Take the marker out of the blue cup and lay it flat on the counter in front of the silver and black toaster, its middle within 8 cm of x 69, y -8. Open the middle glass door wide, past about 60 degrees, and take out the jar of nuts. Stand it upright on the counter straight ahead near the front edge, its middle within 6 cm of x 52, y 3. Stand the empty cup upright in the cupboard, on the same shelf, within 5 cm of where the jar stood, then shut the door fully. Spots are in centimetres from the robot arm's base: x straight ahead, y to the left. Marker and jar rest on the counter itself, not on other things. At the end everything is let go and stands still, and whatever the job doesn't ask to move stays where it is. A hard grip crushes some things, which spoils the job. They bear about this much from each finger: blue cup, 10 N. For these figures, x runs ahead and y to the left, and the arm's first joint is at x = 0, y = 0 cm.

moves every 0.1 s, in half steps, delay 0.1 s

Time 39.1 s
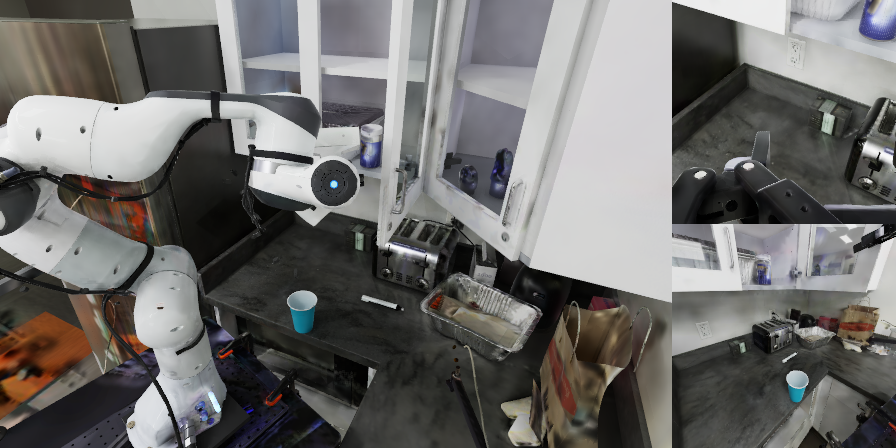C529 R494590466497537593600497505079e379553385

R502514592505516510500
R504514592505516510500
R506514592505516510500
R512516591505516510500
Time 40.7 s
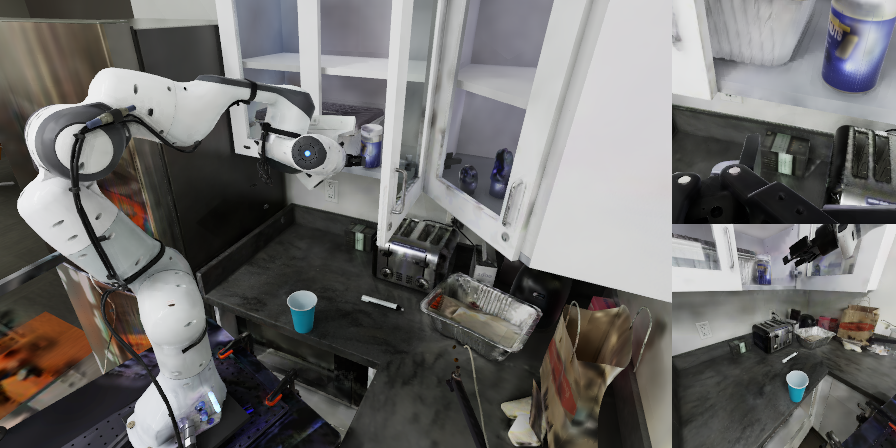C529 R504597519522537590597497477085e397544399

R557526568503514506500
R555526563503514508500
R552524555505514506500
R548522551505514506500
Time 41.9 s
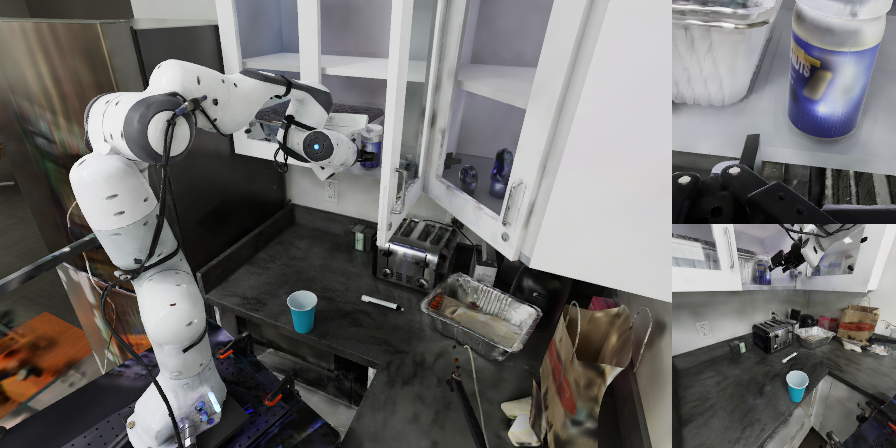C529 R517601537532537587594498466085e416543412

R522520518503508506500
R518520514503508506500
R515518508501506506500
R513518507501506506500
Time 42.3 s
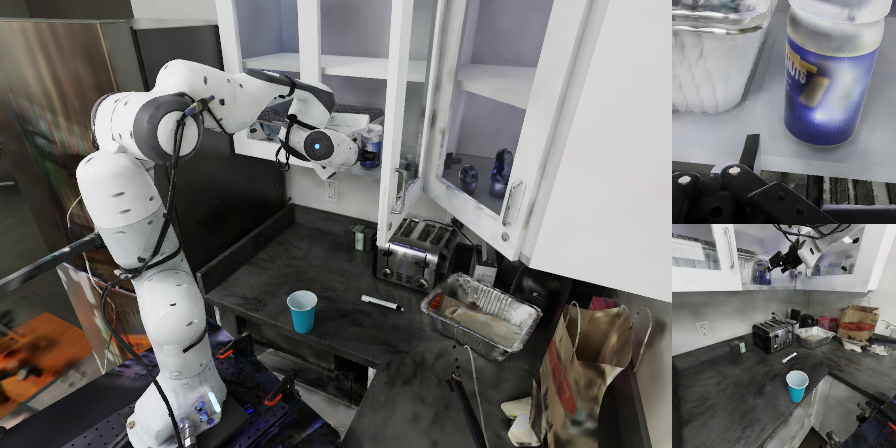C529 R518601539534537587594498465085e418543413

R513518505501504506500
R512518503501504506500
R510516503503504506500
R508510503502504504500
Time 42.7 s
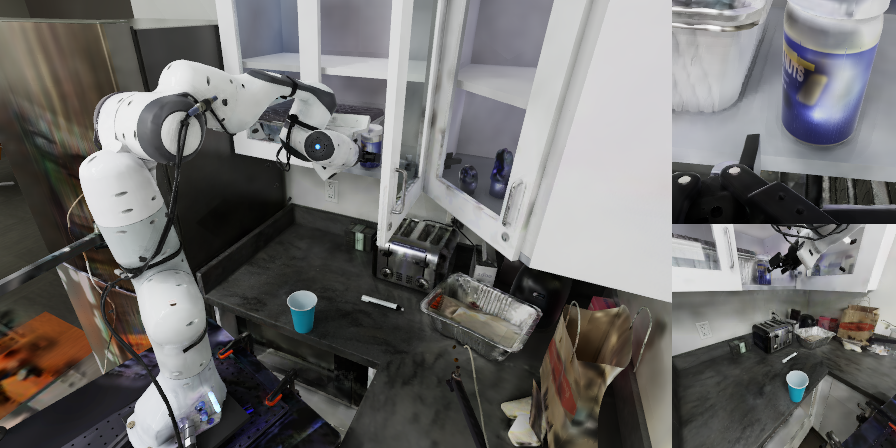C529 R519602540534537586593499464085e419543414

R504504502
hold
hold
hold
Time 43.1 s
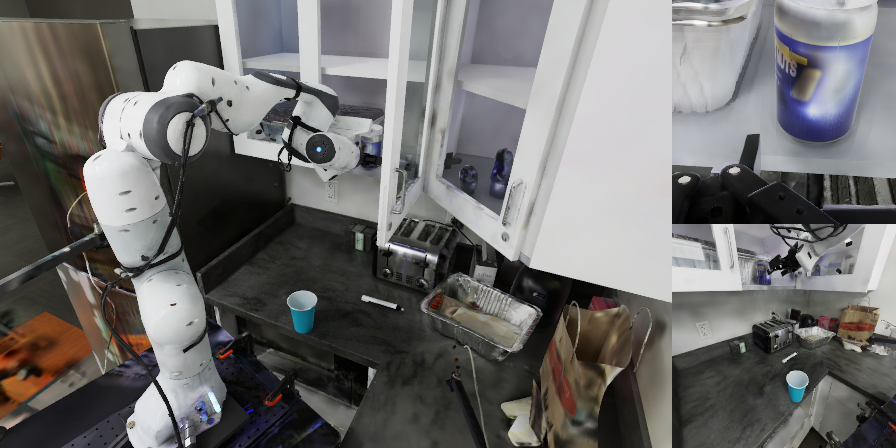C529 R520604540535537586593501462085e420543415

hold
hold
hold
hold
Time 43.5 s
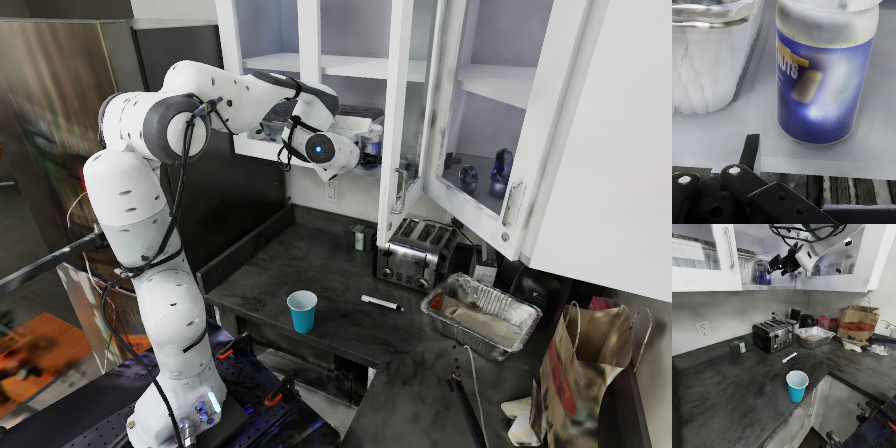C529 R520603540535537586593500463085e421543415

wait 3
R508504519
R518508540
R529512563
R539516580
R543518588
R547516588
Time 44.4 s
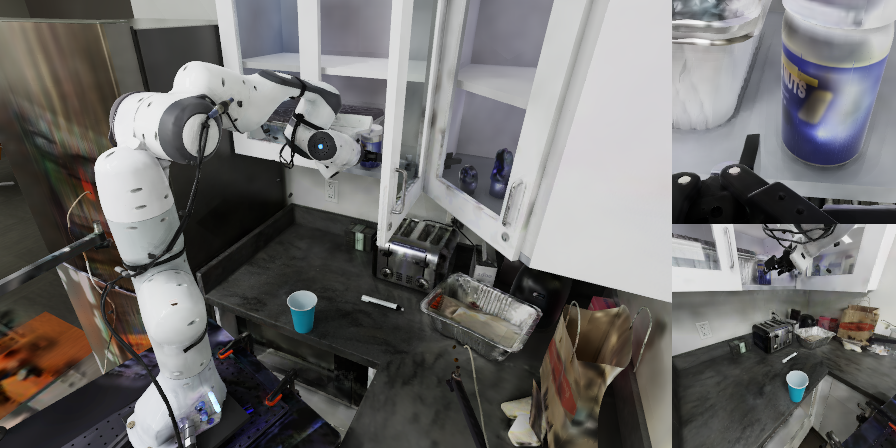C529 R521604547535537586593500463085e425545418

R547512584
R545508580
R536506559500500502492
R526506539500500502492
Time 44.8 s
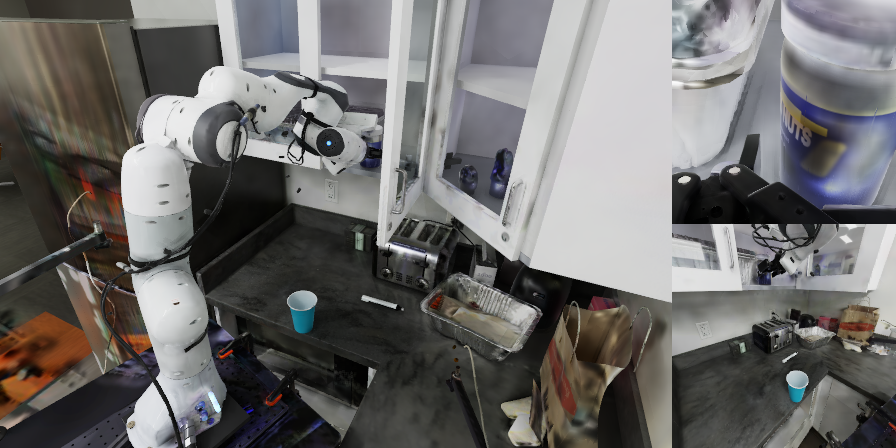C529 R526605557535537586593499463083e434548425

R519504524500500504494
R514502515
R509502511
R507502509
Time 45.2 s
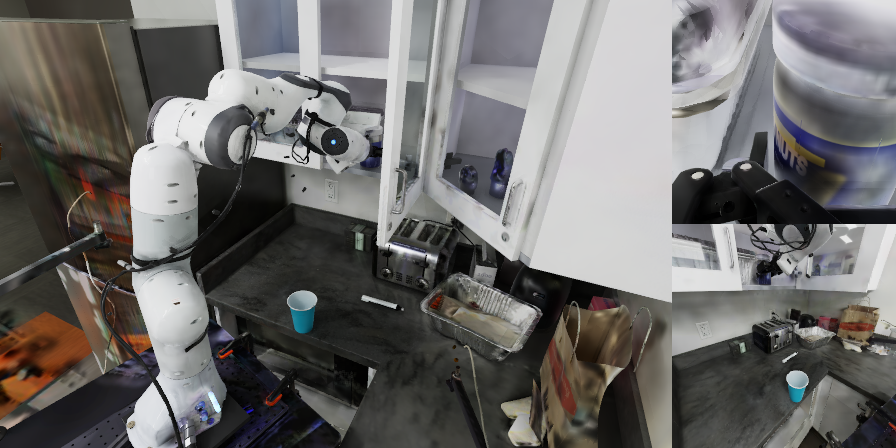C529 R528605560534536587593499463076e437549427

R505504508
R505506506
R502504502
hold
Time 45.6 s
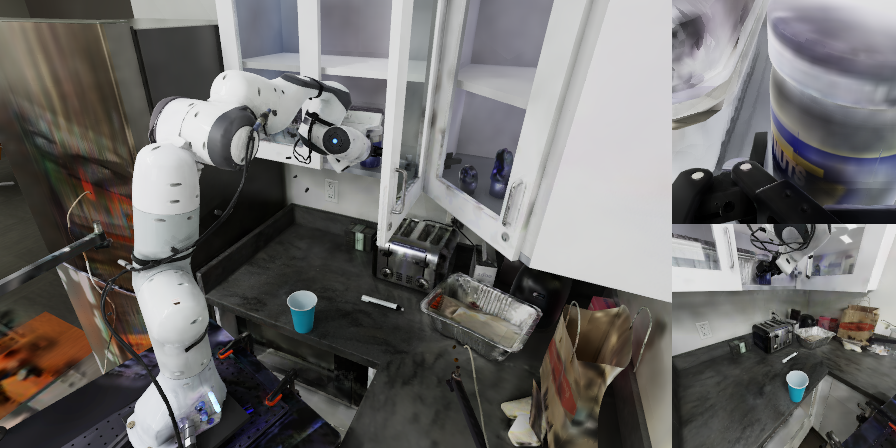C529 R528605561534537586593501463076e438550428

R500500498500500500460
R500498498500500498460
R500498498500500498460
R500498498500500500460
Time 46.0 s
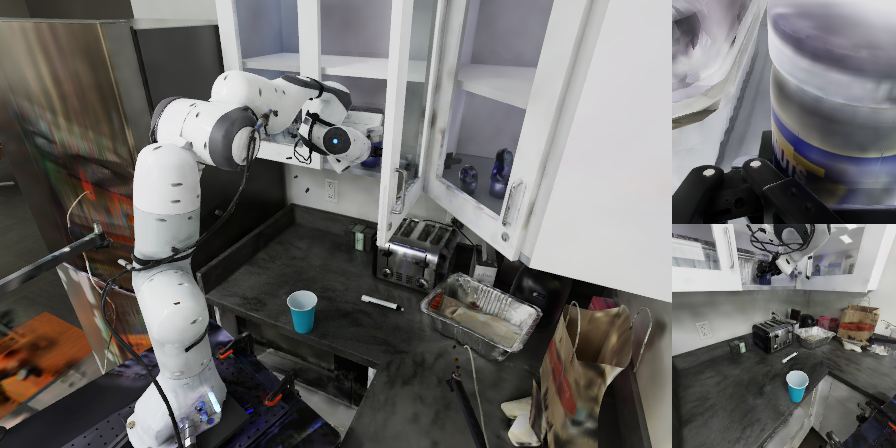C529 R529606561534537586593501463068e438550428

R500498498500500500460
R500498498500500500460
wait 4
R503478494
R507456489
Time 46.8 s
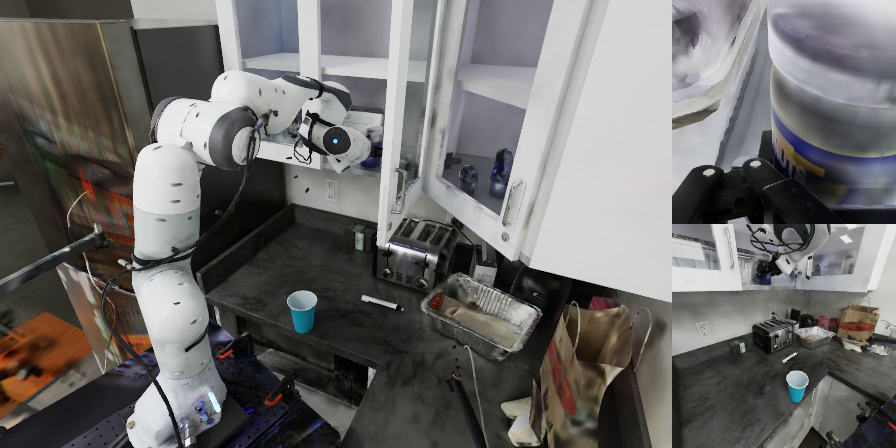C529 R529606561534537586593501463068e438550428

R496448466
R484442443
R467452419
R452460404
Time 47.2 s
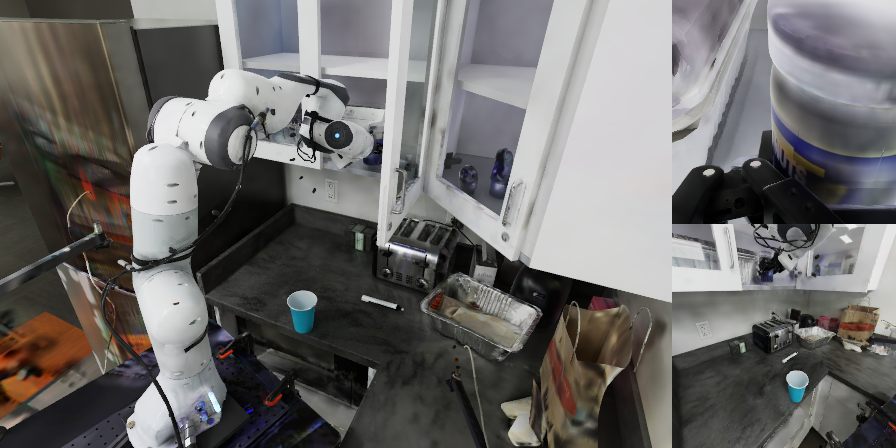C529 R531602558536538585592500461068e436549426

R443470397
R439476394504496502490
R439476394504496502490
R439476394506494499490
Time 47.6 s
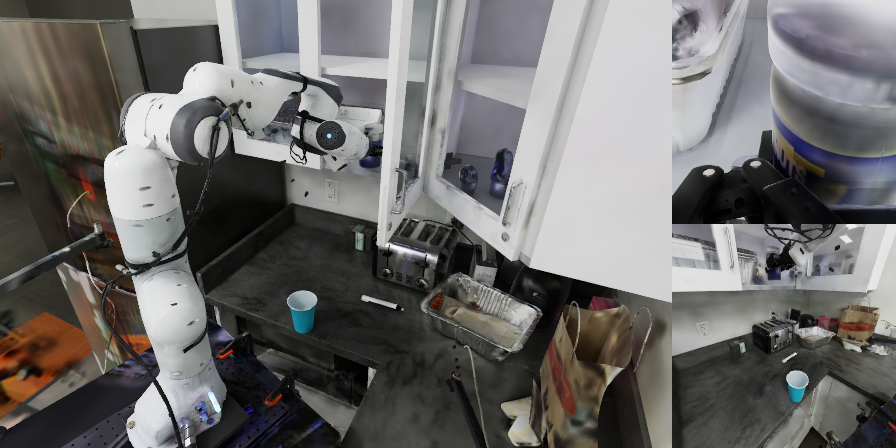C529 R526600545537539584592499460068e426545419

R437484398506494499490
R439494400508494499490
R446520421508492499490
R452540443508490497490
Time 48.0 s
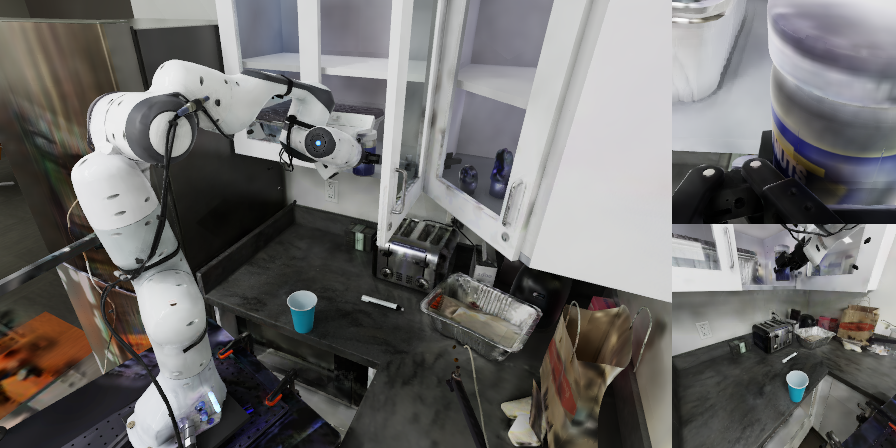C529 R521602532536540584592500460068e416543411

R460556466508490497490
R468564479508490497490
R475564489510490497490
R481564494510490497490
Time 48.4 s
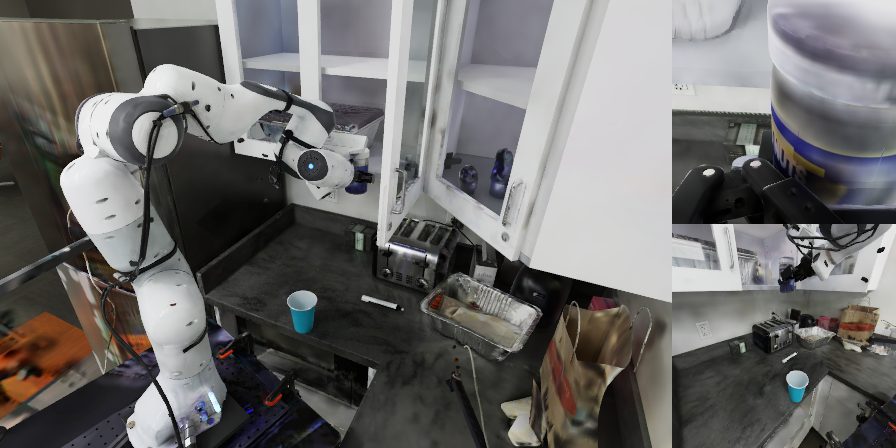C529 R515615526534541585593500463068e413542409

R488564497510492495490
R490564499510492495490
R492564499512492495490
R492564501512492495490
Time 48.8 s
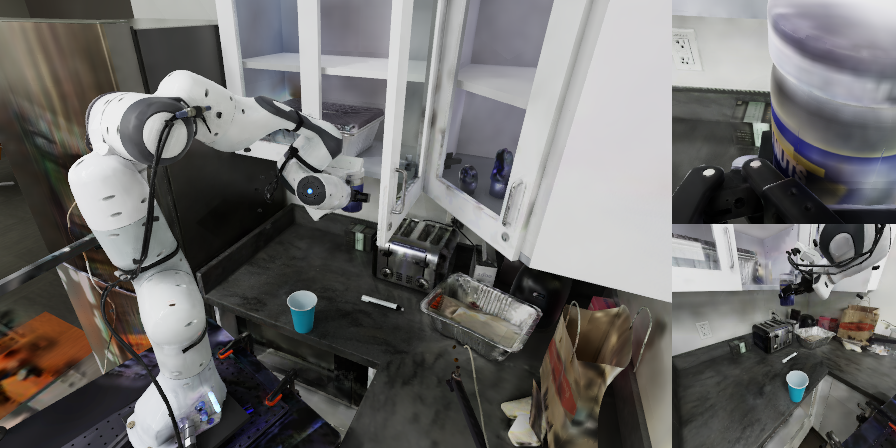C529 R512629524531542585594501466068e417543411

R494564501512494495490
R496562500512494495490
R496562500512494495490
R498562500512496495490
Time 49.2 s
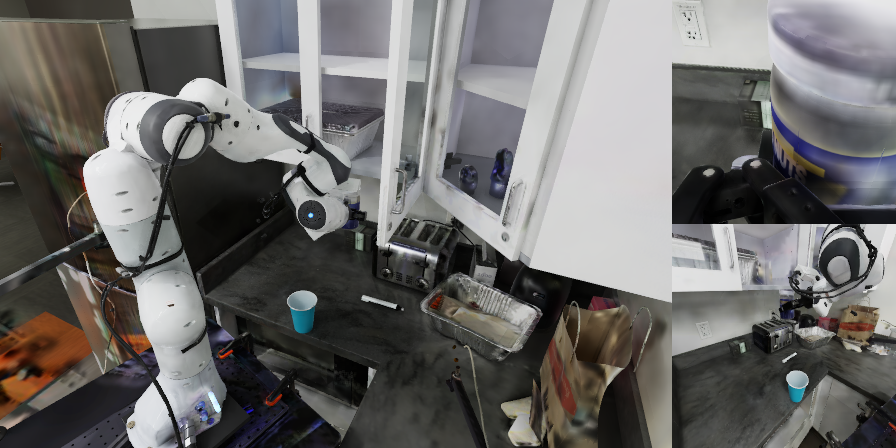C529 R509643523528542586595501469068e423543414

R500564500512496495490
R500566502511496493490
R502566502511498493490
R504566502511498493490
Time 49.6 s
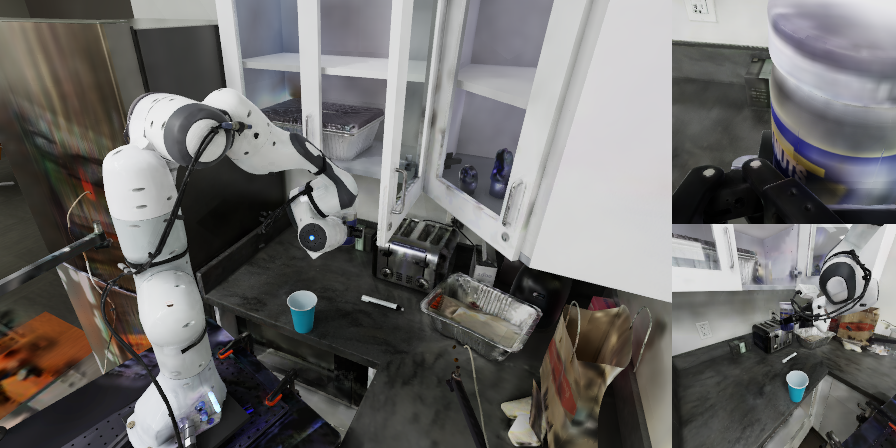C529 R507657522525542587596502472068e431545418

R508568501511498493490
R510568501511500493490
R514570501509500493490
R514570501509500493490
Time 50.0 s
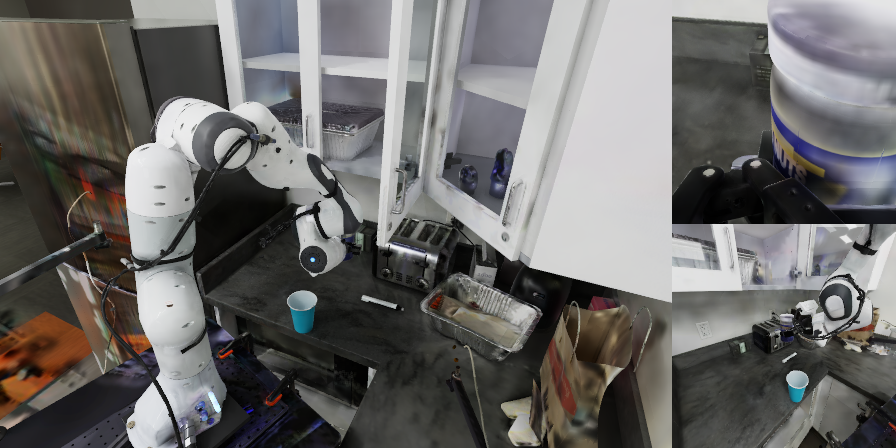C529 R506671521523541588596502474068e440549422

R519570504509500493490
R523570506509502493490
R525570507509502493490
R525572507509502493490
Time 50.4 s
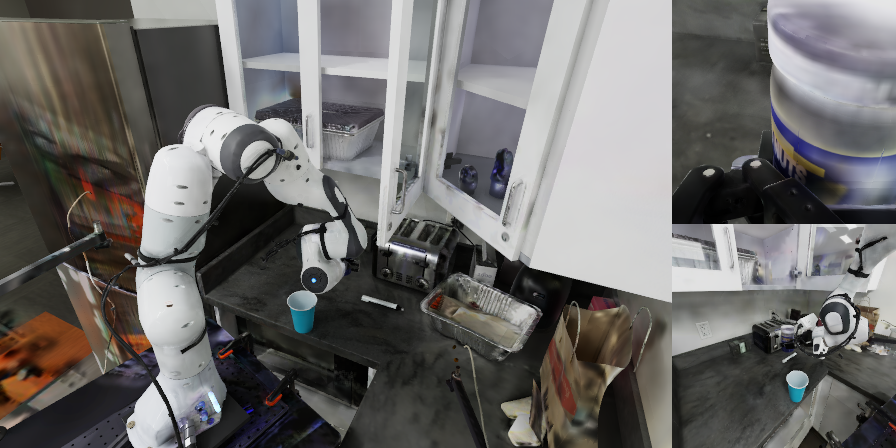C529 R504685519521542588597503476068e451555426

R526574503509502491490
R526576499509500491490
R525574489509498491490
R524574483509494491490
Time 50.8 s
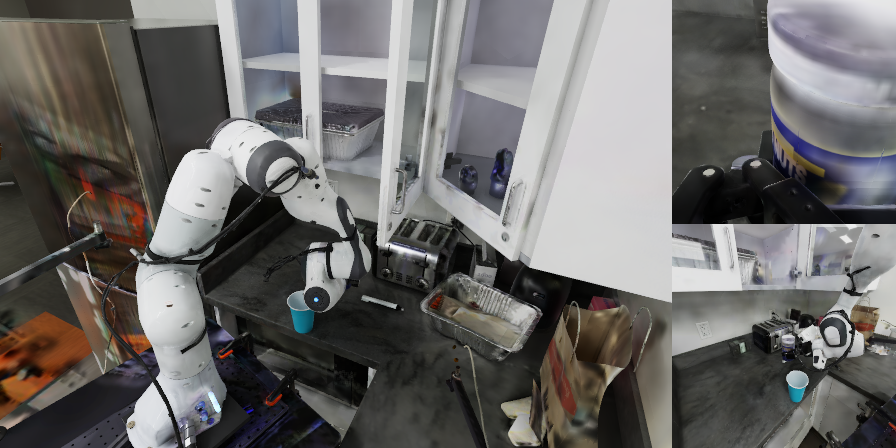C529 R505699518520541589597503477068e461562430

R519570474509488493490
R519566468509486493490
R518540478509490493490
R516534482509492493490
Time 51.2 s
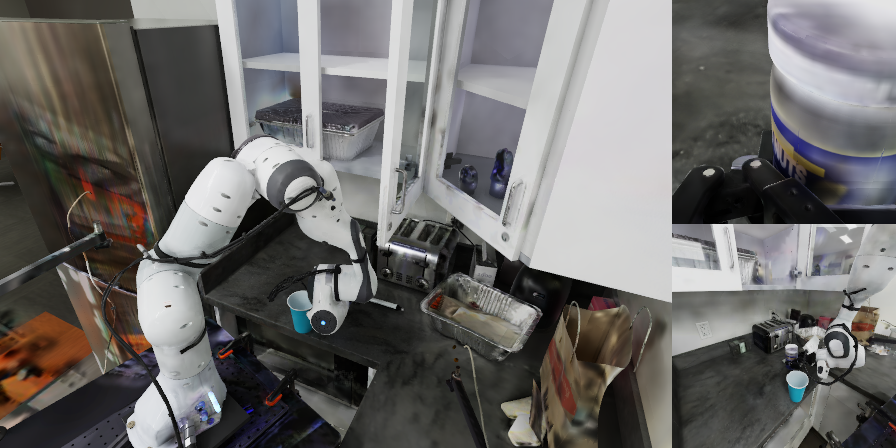C529 R505712513515541590598503482068e470571432

R513526489509492491490
R511524491507490491490
R511516493507492493490
R512512497509496493490
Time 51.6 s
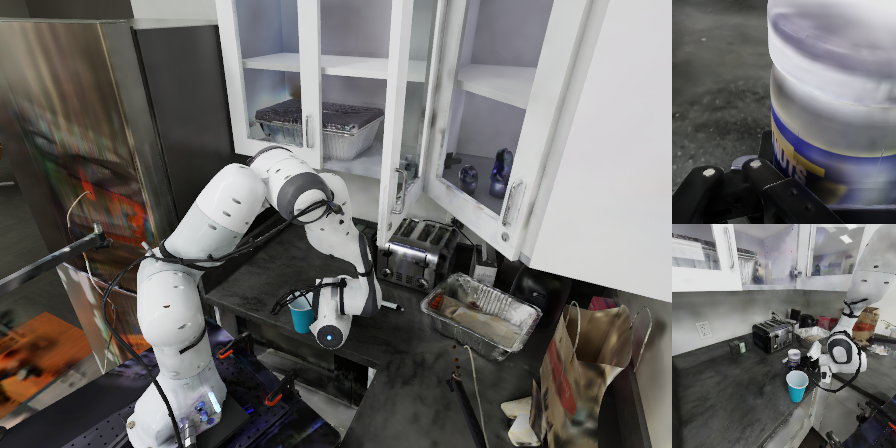C529 R505720509511541591599503487068e475577433

R512506501509498493490
R510504503509498493490
R511502505509498493490
R511500505509498493490
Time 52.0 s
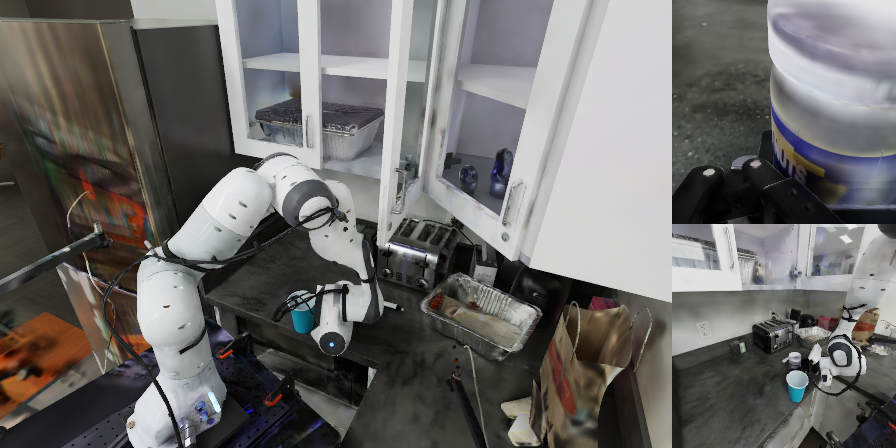C529 R505724509510541591599503488068e477581433

R512500503509500493490
R510504501507500493490
R510504499505500493490
R508504497505500493490
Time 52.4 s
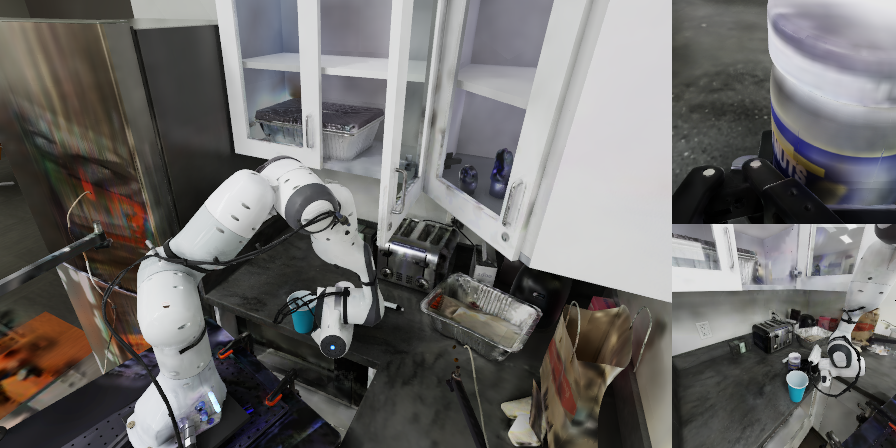C529 R506725509510539592599503488068e478583433

R508504497503500494490
R508504495503500494490
R506504495504500496490
R506504495504500496490
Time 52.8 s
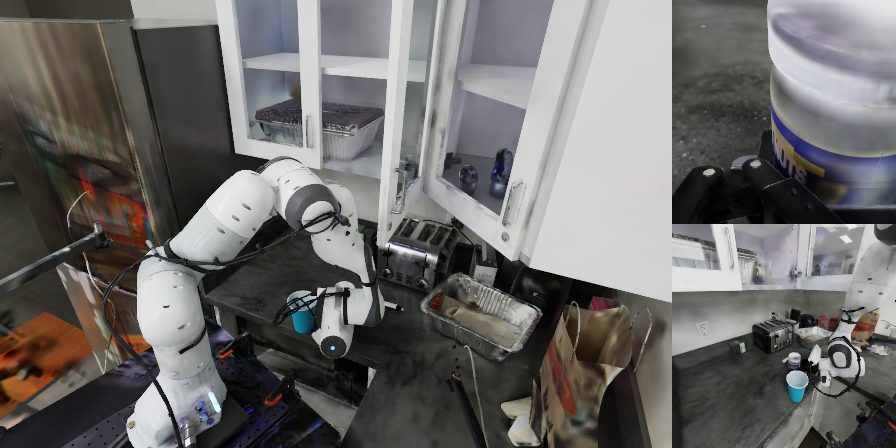C529 R506725510510538592599502488068e479583433

R506504495
R506504495
R504504496
R504504498
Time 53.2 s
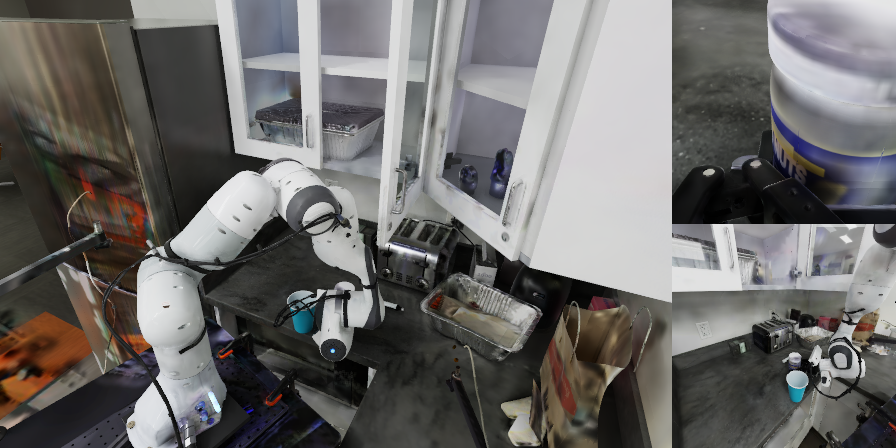C529 R507725509510537593599501489068e479584433

R502504498
R500504498
R500504498
R500504498
R500504498
R500504498
R500504498
R500504498
R500504498
R500504498498500500520
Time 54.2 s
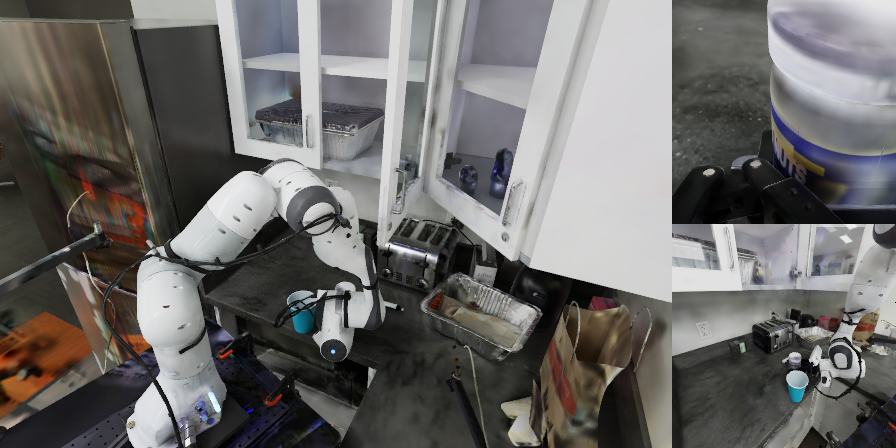C529 R507725509511536593599501488068e479584433

R500504498498500500520
R500504498498500500520
R498498502500500500512
R495490511
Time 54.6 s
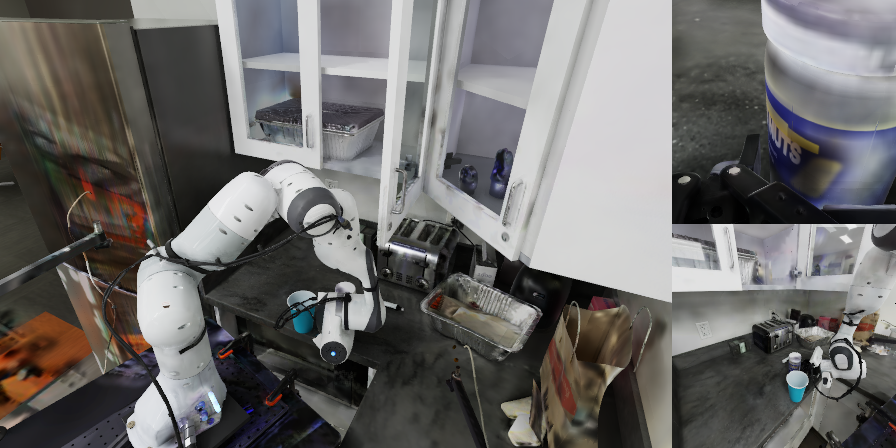C529 R507727508511538592599501488086e480585434

R495484513
R497484510
R497486506
R498488502
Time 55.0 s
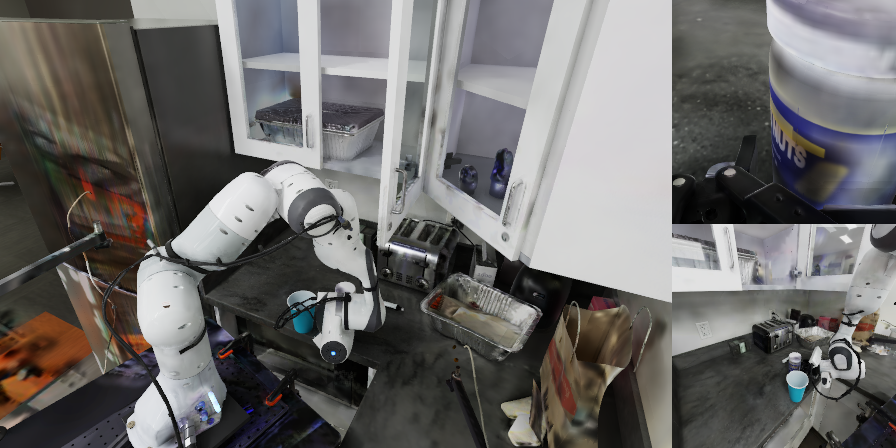C529 R507727509510537592599500489088e480585434

R500488500
R500490498
R500494496
R494478466
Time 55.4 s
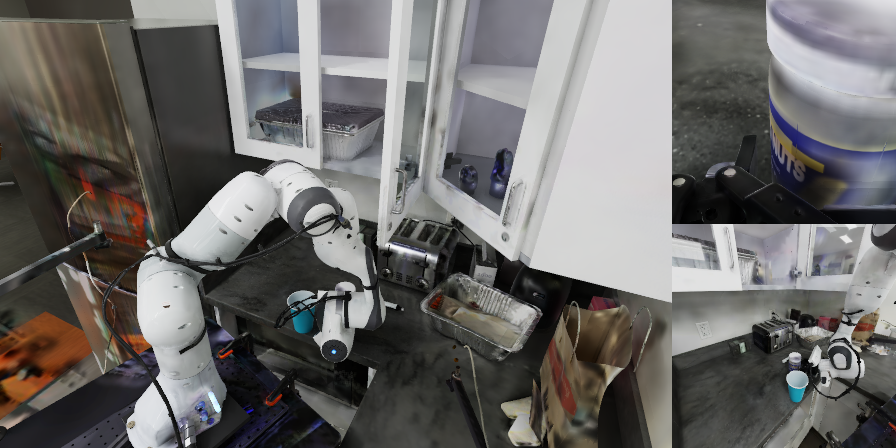C529 R507726510510537592599500489088e479584434

R490462441
R489442411
R489426393
R481426393504494500500
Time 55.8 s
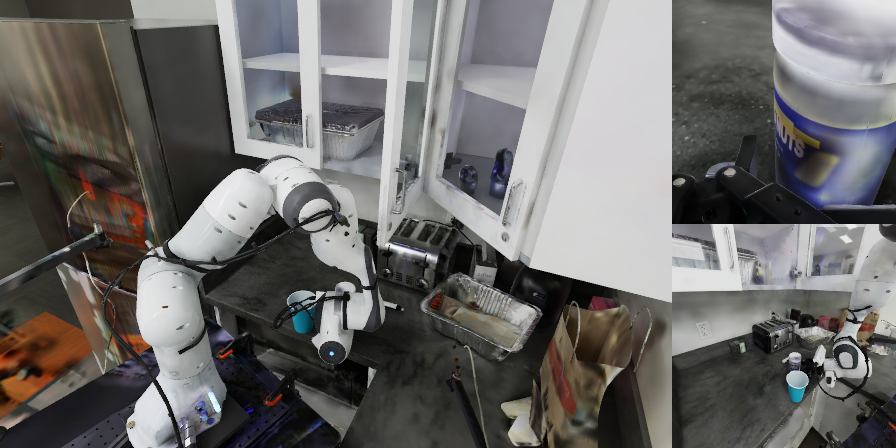C529 R506723502511538592599500488088e478580430

R472432402506490501500
R453456418508476503500
R440478430511466505500
R433496437513458505500
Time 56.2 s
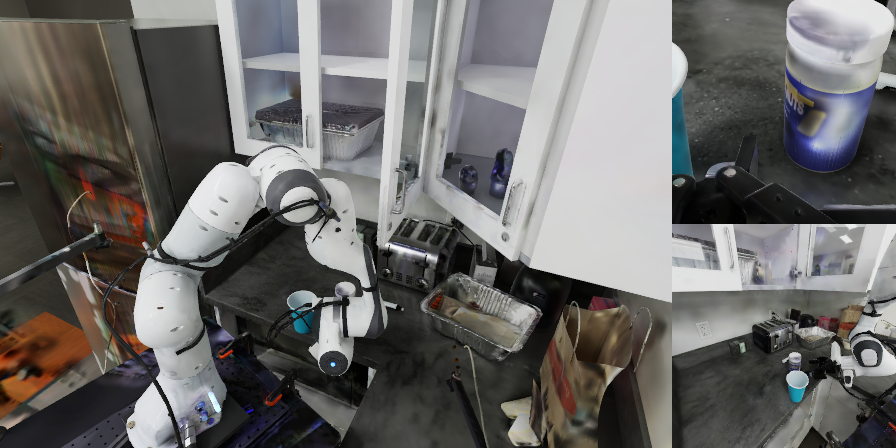C529 R502715487504539592600499496088e475572423

R431508437513456505500
R431516437513454505500
R435522438513454507500
R457522458511466505500
